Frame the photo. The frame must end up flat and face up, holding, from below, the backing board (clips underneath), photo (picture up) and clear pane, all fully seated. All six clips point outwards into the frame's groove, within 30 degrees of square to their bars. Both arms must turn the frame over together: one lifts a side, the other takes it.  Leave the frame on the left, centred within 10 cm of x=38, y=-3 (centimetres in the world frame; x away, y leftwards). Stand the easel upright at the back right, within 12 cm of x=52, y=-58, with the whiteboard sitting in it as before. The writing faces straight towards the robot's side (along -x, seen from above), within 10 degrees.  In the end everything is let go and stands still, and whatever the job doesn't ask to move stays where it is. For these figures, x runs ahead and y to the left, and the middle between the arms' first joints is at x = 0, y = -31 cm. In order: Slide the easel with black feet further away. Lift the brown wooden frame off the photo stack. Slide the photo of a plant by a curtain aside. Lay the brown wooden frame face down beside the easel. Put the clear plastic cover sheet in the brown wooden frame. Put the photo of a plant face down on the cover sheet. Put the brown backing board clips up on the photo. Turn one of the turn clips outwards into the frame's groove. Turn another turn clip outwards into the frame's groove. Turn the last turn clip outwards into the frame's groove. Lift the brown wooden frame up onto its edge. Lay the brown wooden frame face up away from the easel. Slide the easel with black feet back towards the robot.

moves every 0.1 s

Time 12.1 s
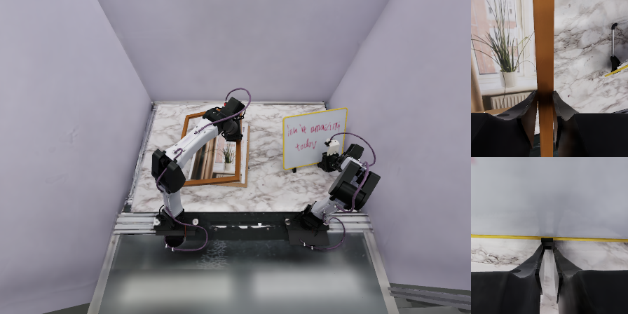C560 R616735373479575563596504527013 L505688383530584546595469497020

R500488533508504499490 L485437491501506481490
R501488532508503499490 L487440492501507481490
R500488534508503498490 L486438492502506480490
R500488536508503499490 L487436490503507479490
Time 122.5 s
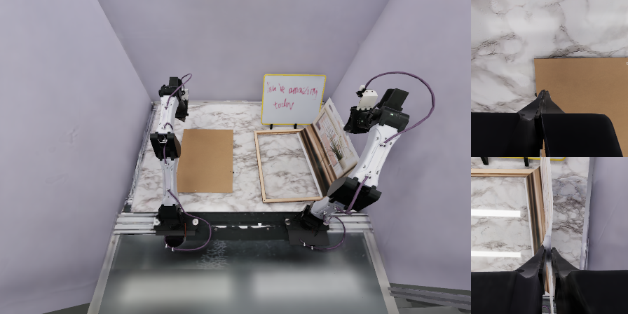C560 R616663380495572570600500506009 L431714432501593537600499499000

R501502502
R500503502
R500503501
R500503501
R501503501
R501503500
R501503500
R501503500
R500502500499503496493
R500500500499506492493
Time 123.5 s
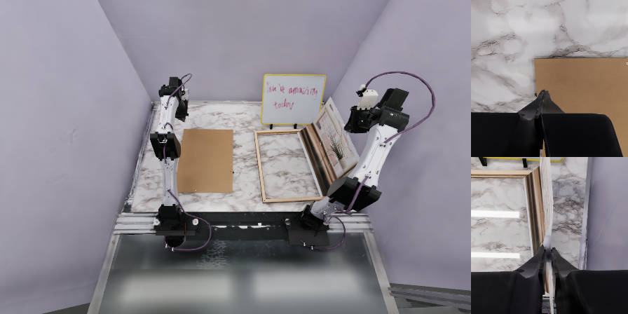C560 R617662380497571570600498506009 L431714432501593537600499499000

R492498500500507486493
R482496497500507482493
R474494495502506478493
R473491493504507475493
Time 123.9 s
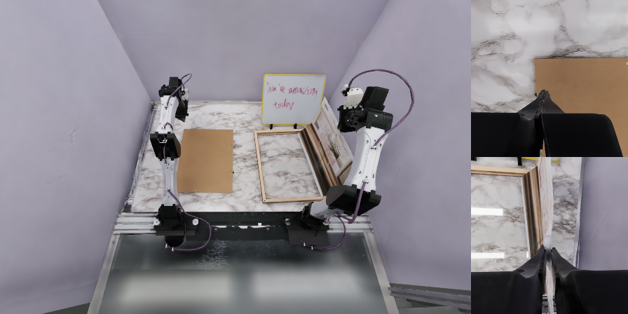C560 R608662381508571570598482507009 L431714432501593537600499499000

R474500494505508476493
R475508495505509477493
R488508496504509483493
R490512497504510486493
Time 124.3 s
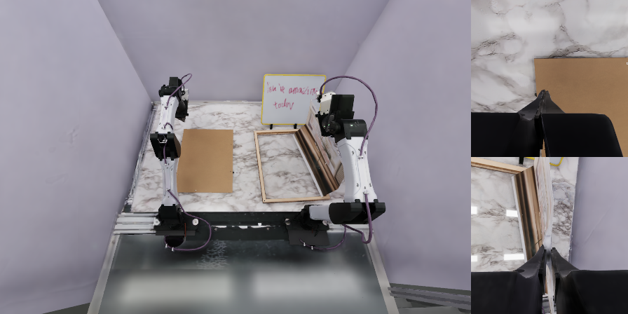C560 R596665380520567571593463509009 L431714432501593537600499499000

R489514497504510487493
R490514495504509489493
R481516495503506490493
R483516495505508490493
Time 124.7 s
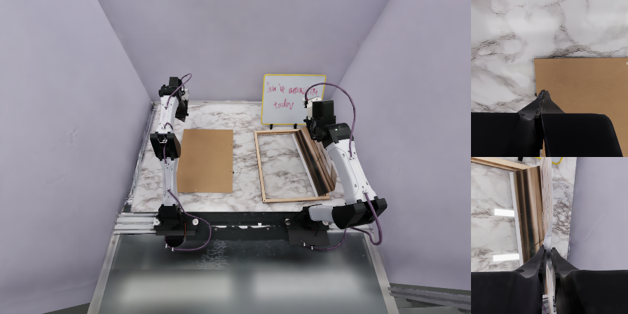C560 R589671380527565571589454508009 L431714432501593537600499499000

R487514495505508492493
R482518495504506492493
R483518495505507492493
R486517496504507493493
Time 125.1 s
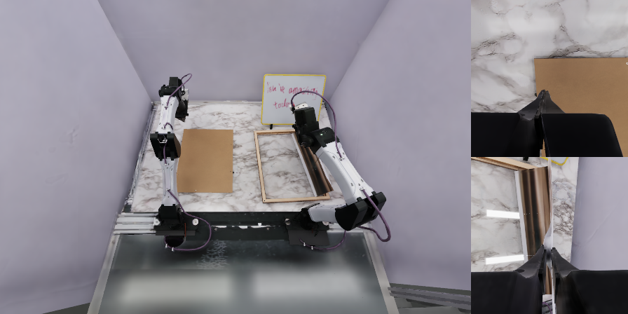C560 R580677379531562572585449508009 L431714432501593537600499499000

R482523496503506493493
R483526497503507494493
R486525497502507494493
R483529497501506494493
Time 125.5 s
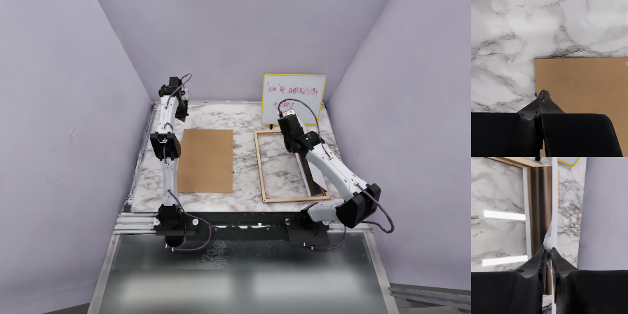C560 R572684379532560573584446508009 L431714432501593537600499499000

R483530497502507495493
R488526497503506495493
R485529496502506495493
R485529496503506495493
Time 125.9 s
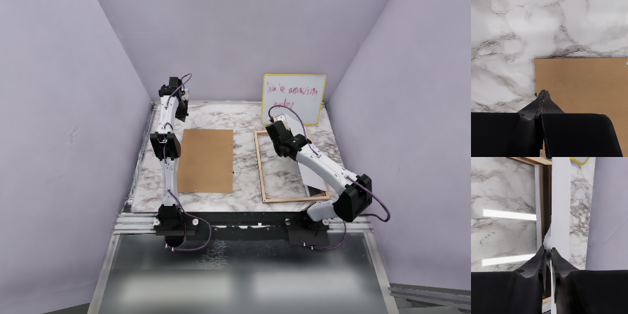C560 R565692379534560573583445507009 L431714432501593537600499499000

R488524496503506495493
R486529495502505494493
R486530494502505493493
R490524495502505494493
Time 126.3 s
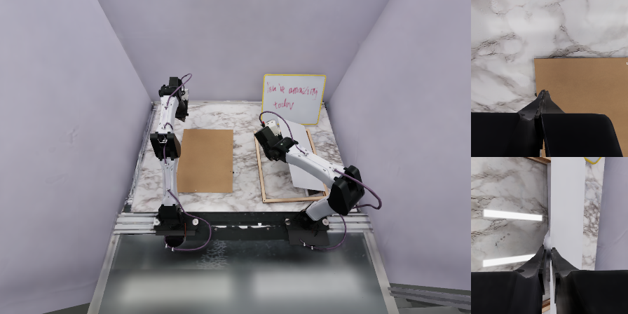C560 R557700379535560572582443507009 L431714432501593537600499499000

R488529493502505492493
R488529492502506492493
R493523493502505492493
R489522491501505490493
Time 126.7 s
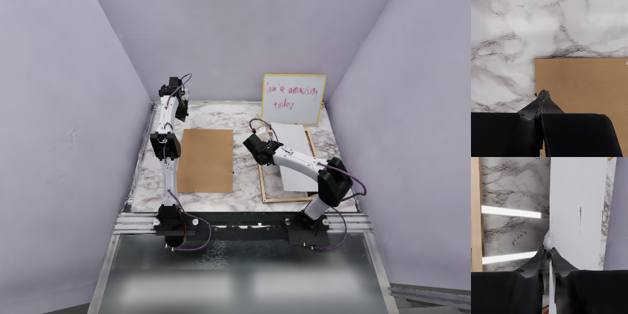C560 R550709377537560571580441508009 L431714432501593537600499499000

R486517491502505489493
R475512493503504487493
R468507494504503486493
R480498495505504488493
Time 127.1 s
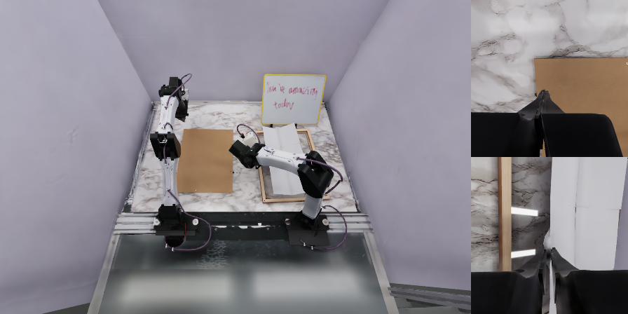C560 R537716376540559570577437509009 L431714432501593537600499499000

R484498496505504487493
R486502496505504486493
R490502497505503486493
R488511496504500485493
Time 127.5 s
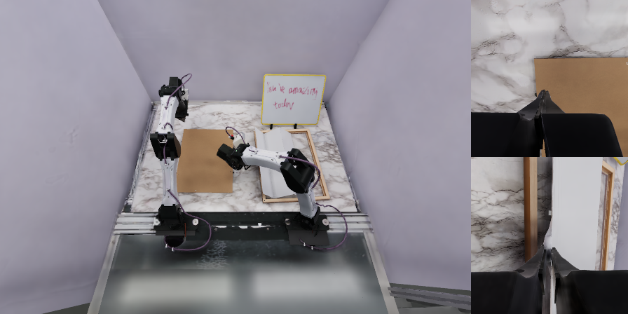C560 R528720377543556571575434506009 L431714432501593537600499499000

R490514496503499485493
R488513500504499486493
R502508501504499489493
R518499500504500491493
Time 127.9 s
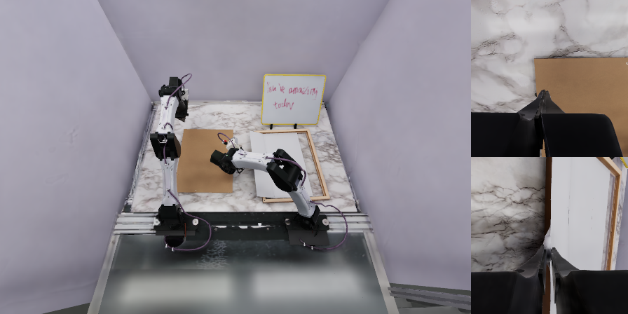C560 R522728376545554571571430508009 L431714432501593537600499499000

R530492500504500493493
R535489501504500494493
R533485504505500498493
R530485507506500501493
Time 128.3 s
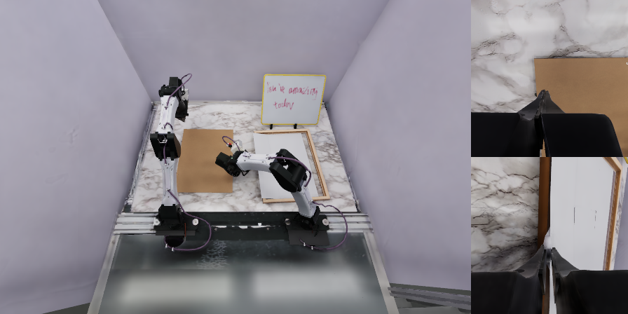C560 R529730375545554571571430508009 L431714432501593537600499499000

R526491506505500506493
R522499504503500509493
R518504501501500511493
R516506499500501512493
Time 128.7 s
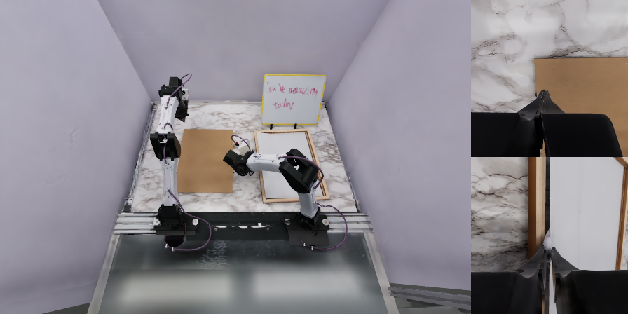C560 R534732376540557572578438506009 L431714432501593537600499499000

R512503498500501507493
R509499497500500503493
R509499497499500500514
R510499496499500498508
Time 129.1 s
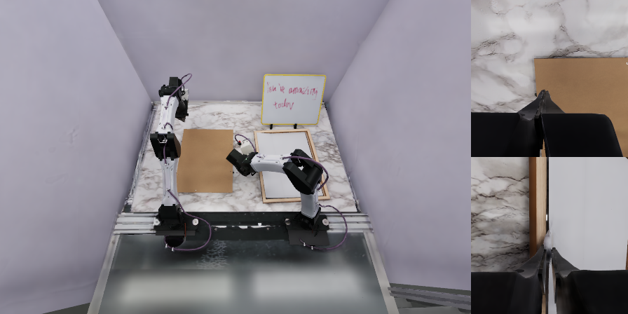C560 R534732377536559573582442506013 L431714432501593537600499499000

R510499496499501498506
R510502495
R511501495
R511501495498501497500
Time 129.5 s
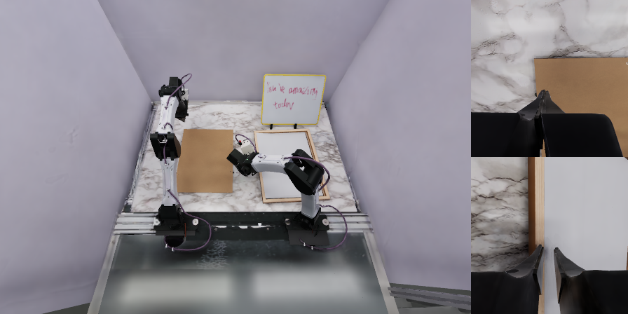C560 R534731377535559573582443506016 L431714432501593537600499499000

R509501496498501497500
R501497495497501500500
R493492494497500502500
R490484495497500505500
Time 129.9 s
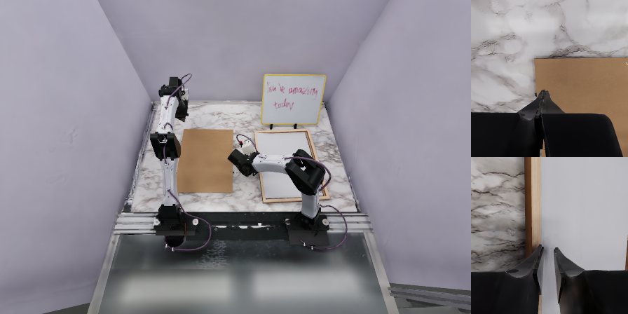C560 R536732375536560571582443506016 L431714432501593537600499499000

R487475497498500508500
R486467500500500511500
R484459503502500514500
R483455506504500514500
